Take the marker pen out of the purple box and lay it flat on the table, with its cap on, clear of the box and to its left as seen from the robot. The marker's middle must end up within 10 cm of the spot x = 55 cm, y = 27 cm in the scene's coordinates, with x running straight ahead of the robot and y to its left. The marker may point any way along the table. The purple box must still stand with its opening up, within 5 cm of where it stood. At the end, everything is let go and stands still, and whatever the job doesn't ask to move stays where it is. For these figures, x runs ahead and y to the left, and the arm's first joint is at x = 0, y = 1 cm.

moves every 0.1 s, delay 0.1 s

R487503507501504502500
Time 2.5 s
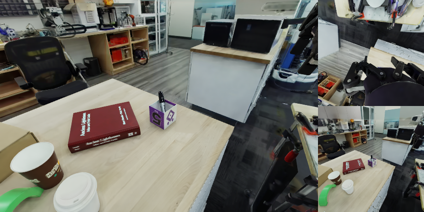C534 R578528334500598522461520410088e693439292

R474507514501508503500
R474507515501508503500
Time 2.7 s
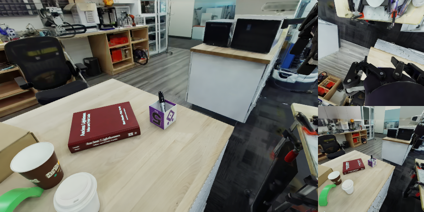C534 R576528335499598522458519411088e691438292

R467509520502509503500
R462509523503511504500
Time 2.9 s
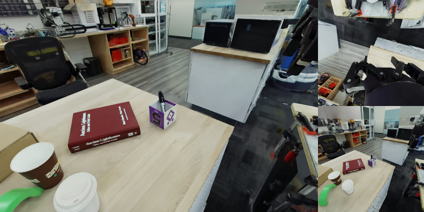C534 R572530337498598522454519413088e686436292

R457509525504512504500
R454511526503513504500
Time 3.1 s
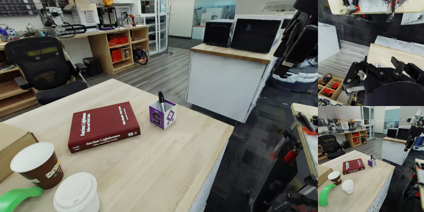C534 R567531340497597523449519416088e680433293

R452512527503513505500
R451513527503513505500
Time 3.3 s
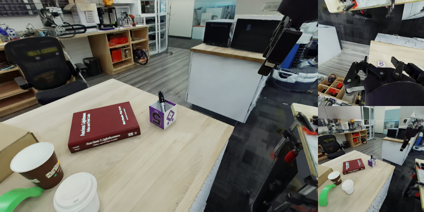C534 R561533344496597525443518420088e673431294

R463510520502510503500
R463510519502510503500
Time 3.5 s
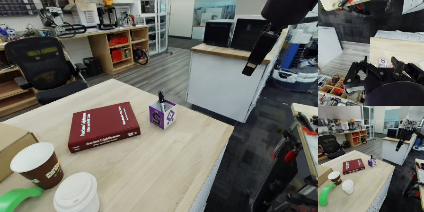C534 R555535348495596526437518424088e665428297

R460509521502511504500
R455510524503512505500
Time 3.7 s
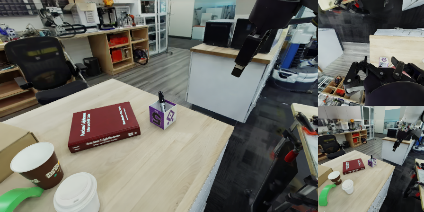C534 R551536350495596527434517427088e660427298

R465508518502509504500
R463511519501509504500
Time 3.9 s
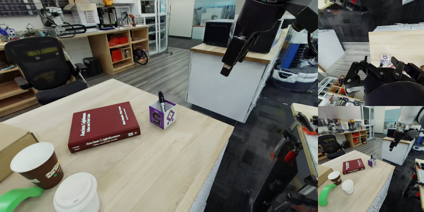C534 R546537353494596529430517431088e655427301

R461511521502510505500
R456512524503512506500
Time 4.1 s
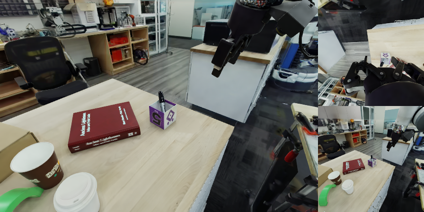C534 R540539356493595531425516435088e648426305

R465510518502509504500
R463512518501509505500
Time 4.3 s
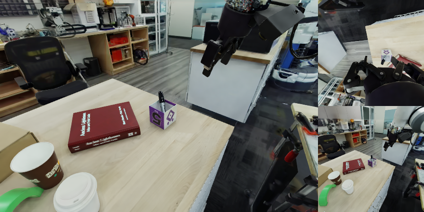C534 R536541359493594532422515439088e643426309

R460513520501510505500
R456514524502512506500
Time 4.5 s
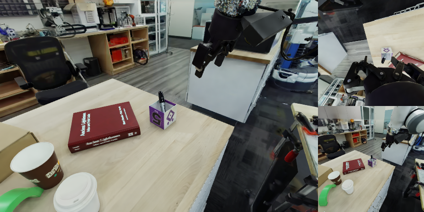C534 R533542361493594533420514442088e640427312

R465511518501509505500
R463514518500510505500
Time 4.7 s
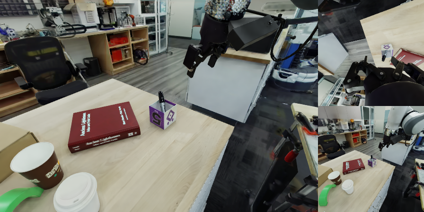C534 R528544364493593535416513447088e636427317

R461514520501510506500
R456515523502512506500
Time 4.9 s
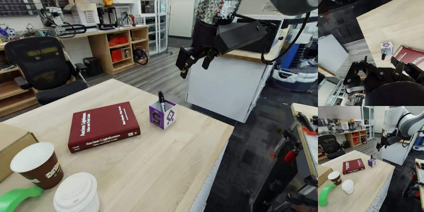C534 R523545366492593536414511451088e631429322

R466513518501509505500
R466516520501510504500
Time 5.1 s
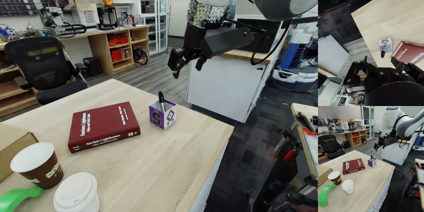C534 R517548369490593537411508456088e626431327

R466518523501511504500
R464518525502512504500
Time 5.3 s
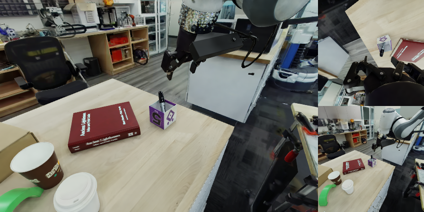C534 R513550372490592538408506461088e622433331

R465520524502512504500
R469520521502511504500
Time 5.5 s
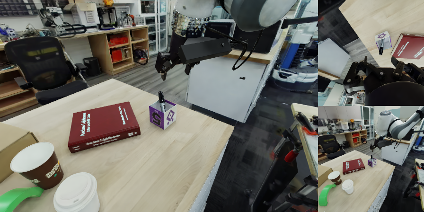C534 R509552375490592538407504465088e619436334

R473519518502509503500
R478515515502508502500
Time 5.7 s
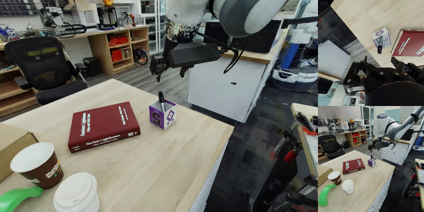C534 R505556377490592539405502469088e615438337

R485509511502505501500
R489507510503505501500
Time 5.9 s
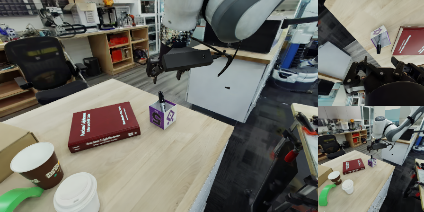C534 R502558378490591539404501472088e612441339

R492506509503504501500
R494507509503504501500
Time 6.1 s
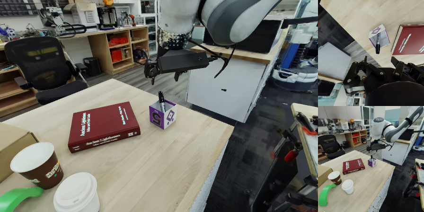C534 R502559379490591540404501473088e611442340

R495508508502504501500
R495508508502504501500
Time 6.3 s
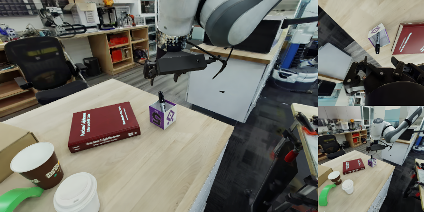C534 R501560380490591540403500475088e610442341

R494508508502504501500
R494506507502503501500
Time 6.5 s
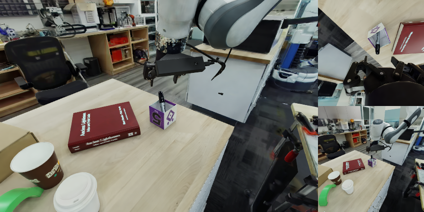C534 R501561380490591540403500477088e609443341

R495504506502502500500
R497501505
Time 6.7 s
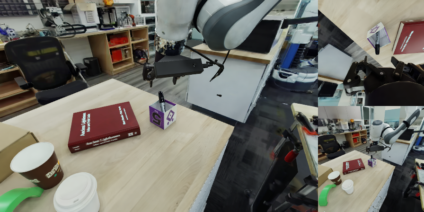C534 R500563381490591540403500478088e609444341

R498499505
R499499505
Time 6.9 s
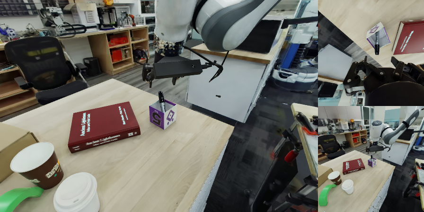C534 R500563381490591540403500478088e608444342

R499499505
R500499503
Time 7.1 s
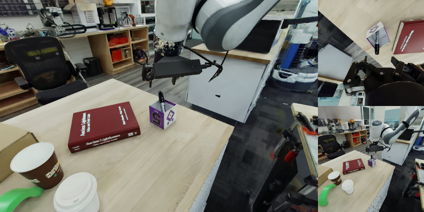C534 R500562381491591541402500478088e608444341

hold
hold
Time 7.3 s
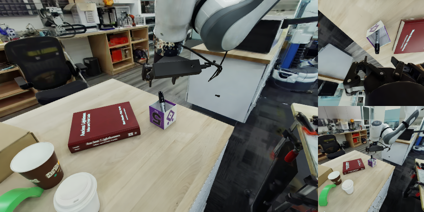C534 R500562382491590542402500478088e608445341

hold
hold
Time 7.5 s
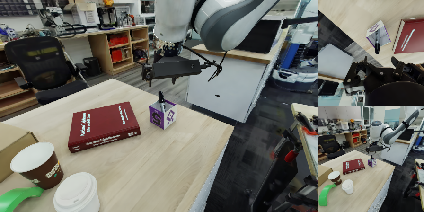C534 R500562382491590542402500478088e608445341

hold
R500514502501500501500
R499527503
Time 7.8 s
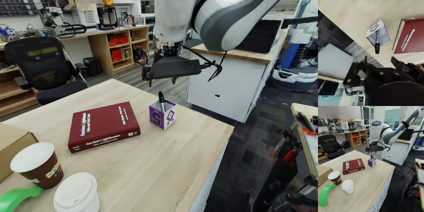C534 R500563382491590543402501479088e607445341

R498536505
R495539507
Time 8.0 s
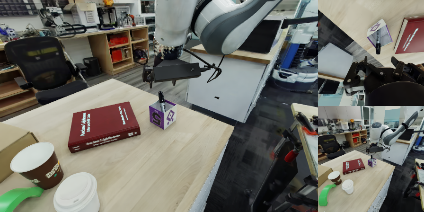C534 R501567383492589544402502479088e606446342

R493530507
R492520507
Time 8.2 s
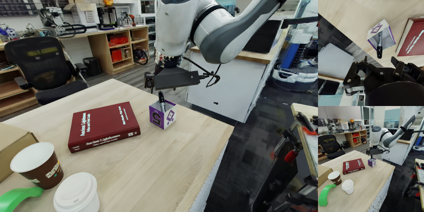C534 R501573384492589544402502479088e604449344

R492511504
R493506501
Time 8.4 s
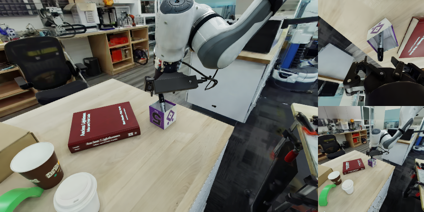C534 R500575386493590544402502479088e602451345

R494503499
R495502499
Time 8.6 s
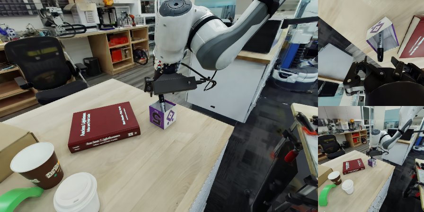C534 R500576386492589544402502479088e602451345

R496501498499499502460
R496501498499499502460
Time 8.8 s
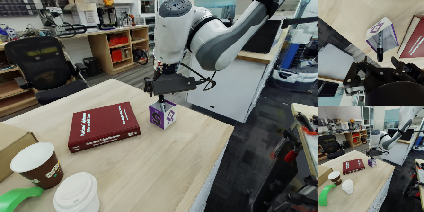C534 R500576386492589544402502479080e602451345

R496501498499499502460
R497501498499499502460
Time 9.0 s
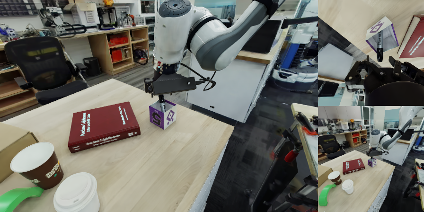C534 R499576386492589544402501479065e602452345

R498501499499499501460
R499501499500500501460
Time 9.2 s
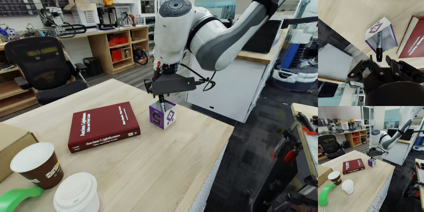C534 R499576386491589544402500479039e602452345

R500500499500500500460
R500500499500500500466
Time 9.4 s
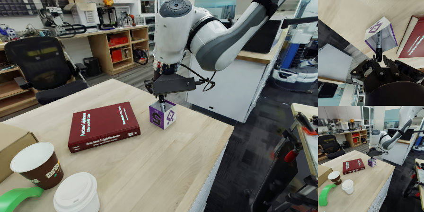C534 R499576386491589544402500479024e602452345

R500500499500500500476
R500500500500500500479
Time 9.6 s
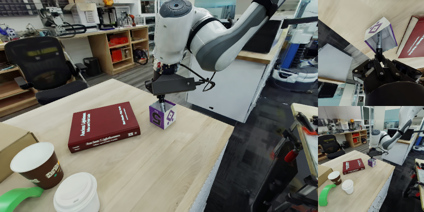C534 R499576386491589544402500479021e601452345

R500500500500500500479
R500500499500500500479
R500500499
hold
R501500500
R501500500
R500492502499500500490
R499484505498500500490
R497472511493500498490
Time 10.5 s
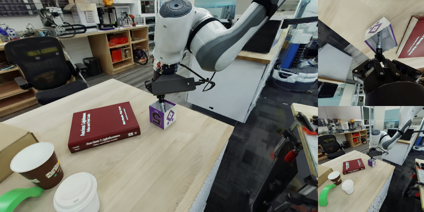C534 R498576386490589544402500479021e602452345

R497461517488500497490
R499458521483499495490
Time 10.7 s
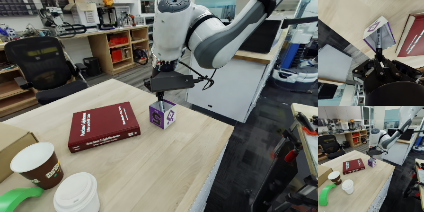C534 R497572388491591539402499479021e603451346

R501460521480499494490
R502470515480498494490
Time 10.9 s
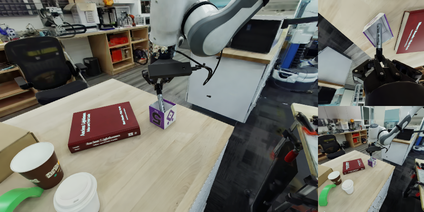C534 R496565393493595530402499480010e605450349

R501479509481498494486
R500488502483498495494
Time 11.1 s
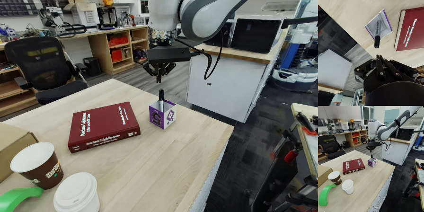C534 R497561395494597524402499480001e606451351

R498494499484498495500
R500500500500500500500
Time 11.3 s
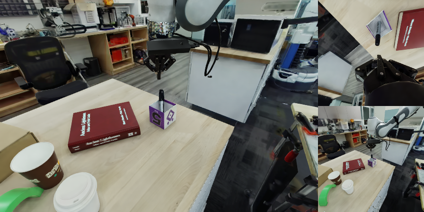C534 R497560396496598518402500480000e607451352

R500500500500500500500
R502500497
